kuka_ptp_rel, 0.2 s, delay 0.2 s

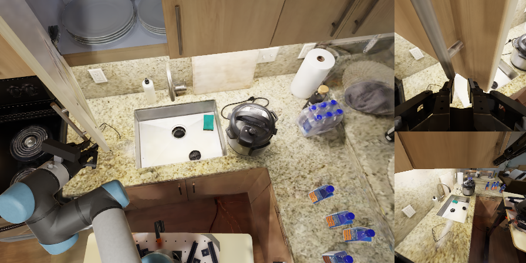R joints -151 -114 131 -149 -122 40, 361 206 766, 76 -18 -63, -33 -93 -13, 22. Camera 39 -131 1501, 45 0 -89, -1 -100 0

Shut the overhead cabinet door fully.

PTP_REL {A1 -2.67, A2 -0.56, A3 0.67, A4 -1.44, A5 2.02, A6 -2.70}
GRIP(21.8)
